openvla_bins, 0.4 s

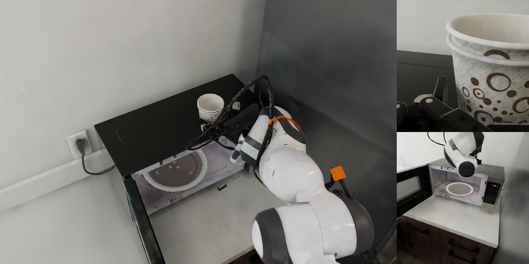R 37 -61 1292, -68 -47 56, 73 -50 47, 88. Camera 1253, 0 -70 -71

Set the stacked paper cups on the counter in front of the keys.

128 128 128 129 128 127 255
